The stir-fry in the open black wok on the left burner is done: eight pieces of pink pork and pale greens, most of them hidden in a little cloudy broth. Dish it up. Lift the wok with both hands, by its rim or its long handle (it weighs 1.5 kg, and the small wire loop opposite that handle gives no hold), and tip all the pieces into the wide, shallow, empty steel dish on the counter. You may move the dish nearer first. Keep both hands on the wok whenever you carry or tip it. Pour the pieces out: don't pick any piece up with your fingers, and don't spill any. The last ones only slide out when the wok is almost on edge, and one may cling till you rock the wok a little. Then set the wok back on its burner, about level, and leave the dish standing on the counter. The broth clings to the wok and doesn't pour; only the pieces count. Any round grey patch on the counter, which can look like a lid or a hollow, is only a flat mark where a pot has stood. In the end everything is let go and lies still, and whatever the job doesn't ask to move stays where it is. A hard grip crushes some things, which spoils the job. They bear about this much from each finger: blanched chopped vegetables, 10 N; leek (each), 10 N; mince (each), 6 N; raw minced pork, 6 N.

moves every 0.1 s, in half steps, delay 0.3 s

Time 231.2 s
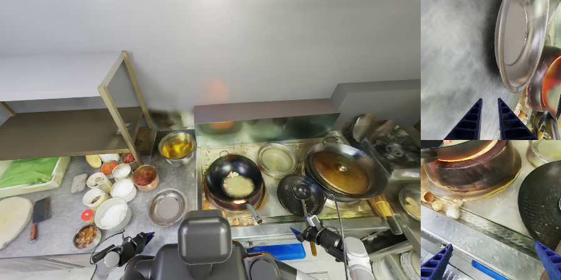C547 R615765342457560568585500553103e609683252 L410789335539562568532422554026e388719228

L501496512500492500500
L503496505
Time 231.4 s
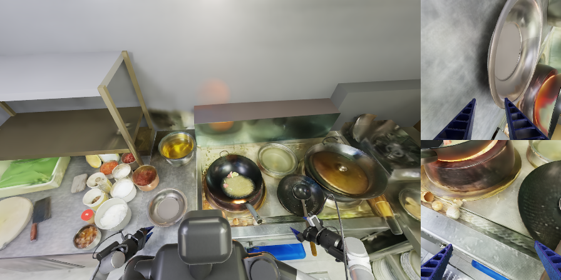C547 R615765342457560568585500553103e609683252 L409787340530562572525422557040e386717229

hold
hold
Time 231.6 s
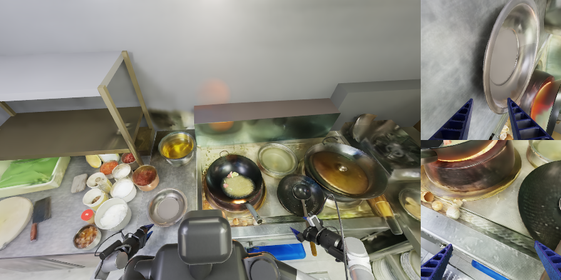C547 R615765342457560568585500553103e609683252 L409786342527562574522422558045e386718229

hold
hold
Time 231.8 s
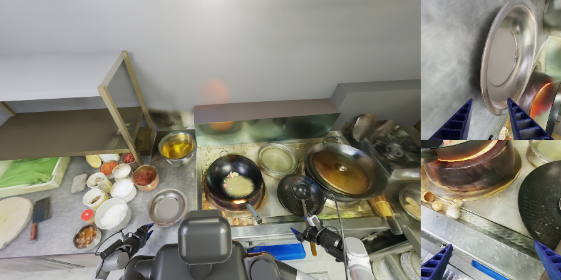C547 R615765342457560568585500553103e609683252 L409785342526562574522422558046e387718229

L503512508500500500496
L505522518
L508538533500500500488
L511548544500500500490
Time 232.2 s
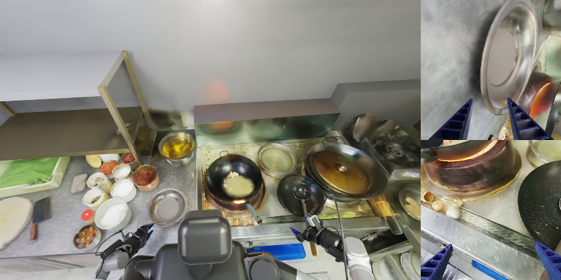C547 R615765342457560568585500553103e609683252 L409786342526562574522422558045e387719229

L513542540499500498486
L511534534499500498490
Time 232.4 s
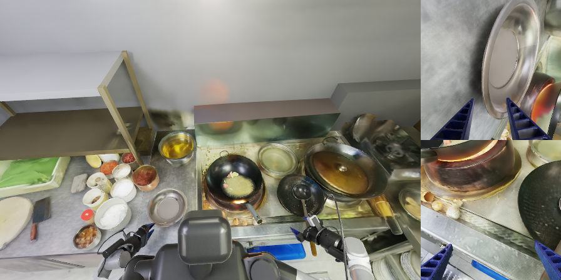C547 R615765342457560568585500553103e609683252 L410789344526562574522422558041e387722231

L507524524500500500491
L505518518502500499495
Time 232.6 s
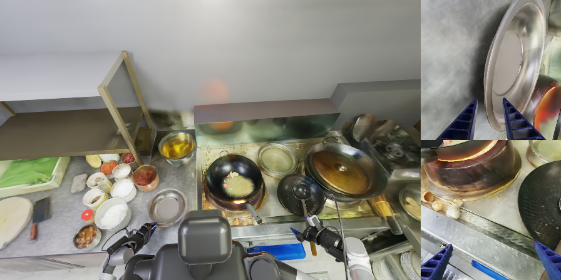C547 R615765342457560568585500553103e609683252 L411793349526562574522422558032e388727235

L504508509500500500477
L501502504500500500479
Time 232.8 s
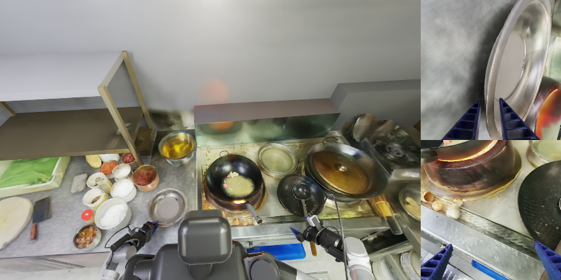C547 R615765342457560568585500553103e609683252 L412796352526562574522422558024e388730238

L501500502500500500492
L499498503500500500493
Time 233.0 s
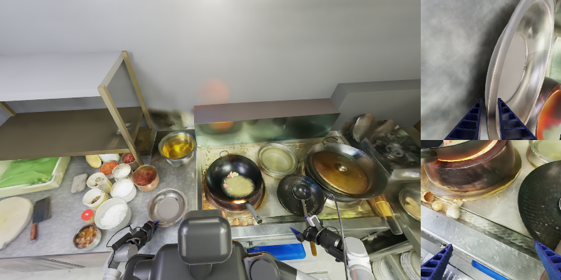C547 R615765342457560568585500553103e609683252 L412798353526562574522422558015e388732240

L498498501500500500493
L500498500502500499493
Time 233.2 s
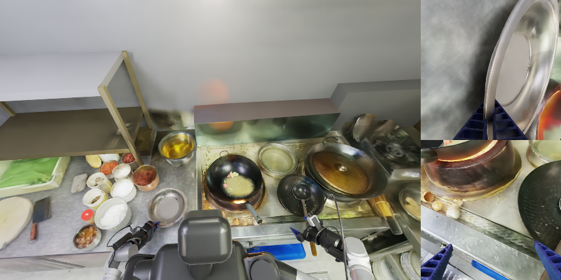C547 R615765342457560568585500553103e609683252 L412798353526562573522422559008e389732240

hold
hold
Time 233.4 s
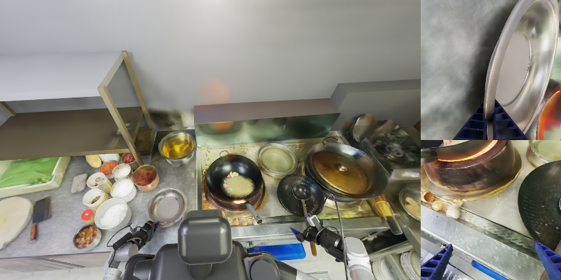C547 R615765342457560568585500553103e609683252 L412798353526563573522422559008e389732240

hold
hold
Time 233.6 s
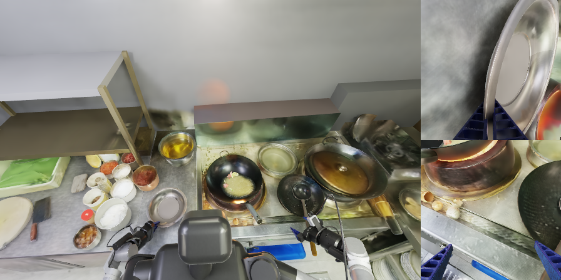C547 R615765342457560568585500553103e609683252 L413798353527562574522422558008e389732240

L499490503
L500482500
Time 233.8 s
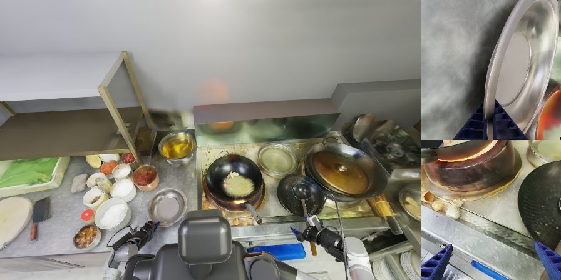C547 R615765342457560568585500553103e609683252 L413798353527562574522422558008e389732240

L499472488501508502493
L499466474500516500493
L495478455500526500493
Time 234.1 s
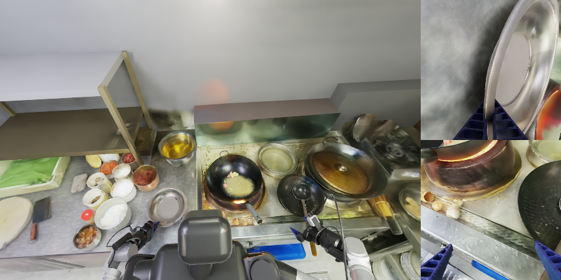C547 R615765342457560568585500553103e609683252 L412797353527562574521422558008e388731240

L494492439501534502493
L488504423498538501493
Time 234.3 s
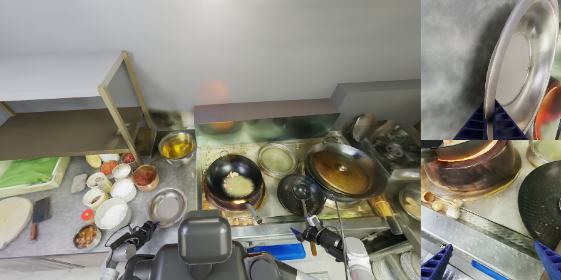C547 R615765342457560568585500553103e609683252 L413794351530562573524422557008e386728239

L488504416497542499493
L488506423500540500493
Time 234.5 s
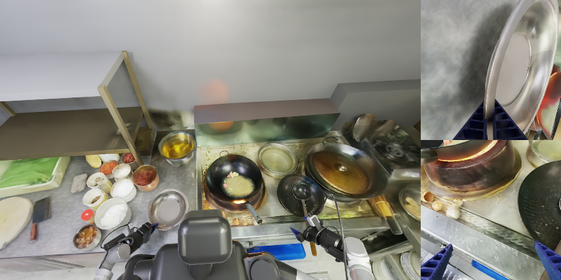C547 R615765342457560568585500553103e609683252 L413792346538561569531421553008e382722238

L488510430500536500493
L493518459499522498493
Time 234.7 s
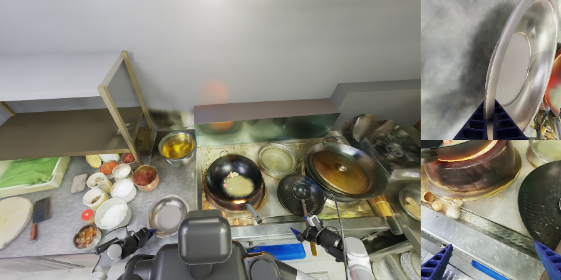C547 R615765342457560568585500553103e609683252 L413792338548562562539421548008e382720237

L496526483499508498493
L501522494
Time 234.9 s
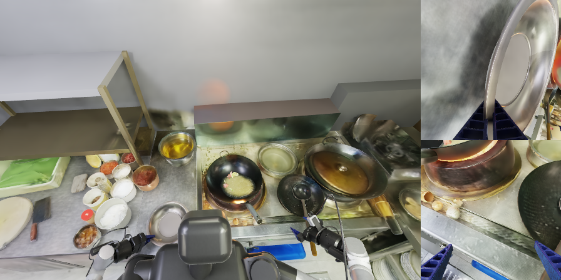C547 R615765342457560568585500553103e609683252 L412793330557562554546422542008e382720236

L502516496
L503506501
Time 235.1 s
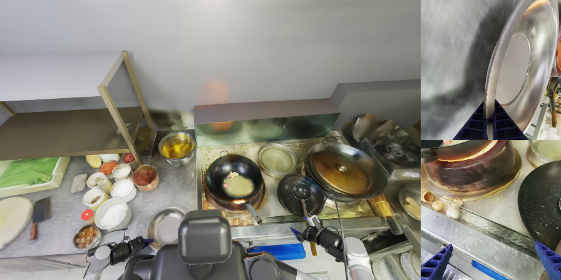C547 R615765342457560568585500553103e609683252 L411795326560562550549422539008e382721237

hold
hold
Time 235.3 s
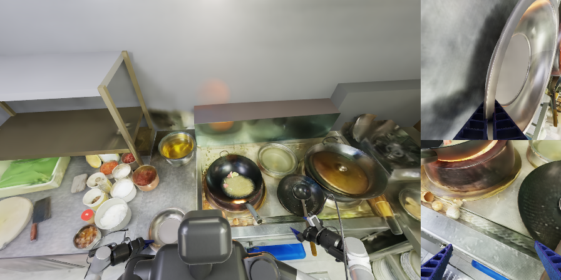C547 R615765342457560568585500553103e609683252 L411797326560562550549422539008e383722238

hold
R499500503 L502498499500502500514
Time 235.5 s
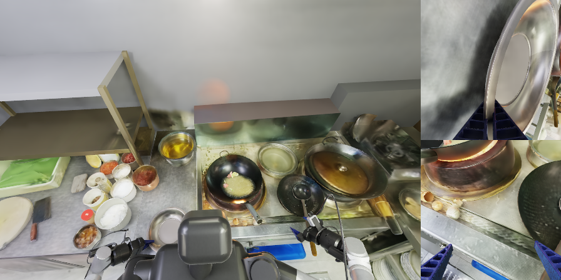C547 R615765342457560568585500553103e609683252 L411798326560562550549422539008e383723238

R498500508
R496498519499504503500 L500498500500500500512
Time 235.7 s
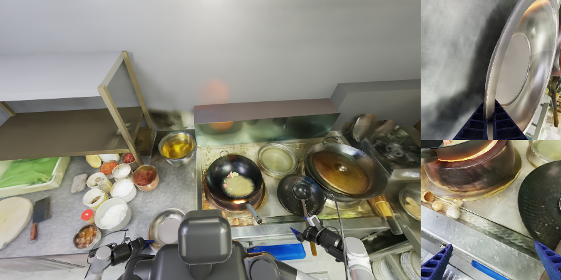C547 R615765342457560568585500553103e609683252 L411798326560562550549422539008e383723238

R494496531499506503500 L498500497
R490496541499506506492 L489490491500500500509
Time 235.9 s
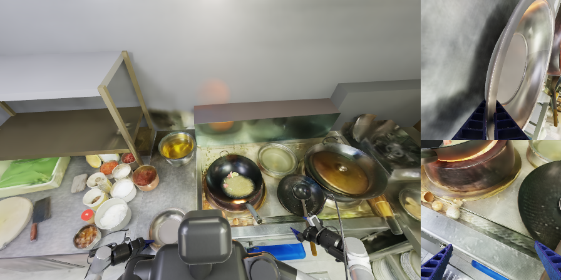C547 R615765343457560568585500553103e609683252 L411798326561562549548422539014e383723238

R488494550499506506492 L480480485500500500508
R489494558499508506489 L471460479498500501510
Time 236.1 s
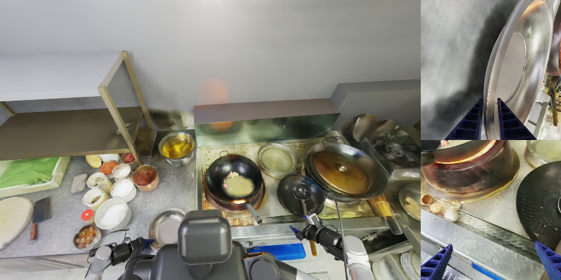C547 R615764345458559569586501551103e610683254 L411798326561562549548422539021e383723238

R487494562499508506493 L467444474498500501506
R486494564500508507491 L476422483501500502505
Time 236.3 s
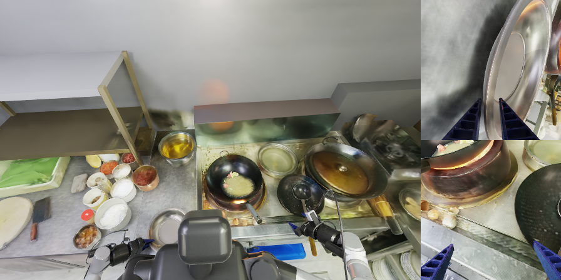C547 R614764350459559570587502549099e611682256 L410796325561562550548421539026e383722237

R486494561498510508494 L490410492
R489494561497510507492 L523422526502506506500
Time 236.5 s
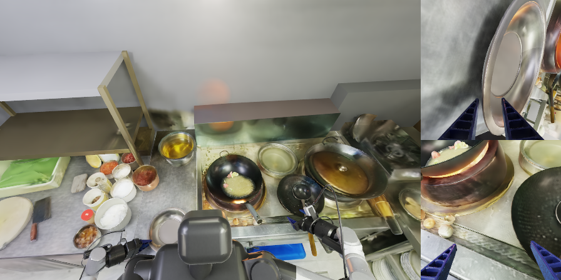C547 R613763356460558571589504546092e612682260 L407791323561562549548421539032e382718235

R489494561499508506494 L548444555501510509500
R488496560499510506492 L573458581504512509507
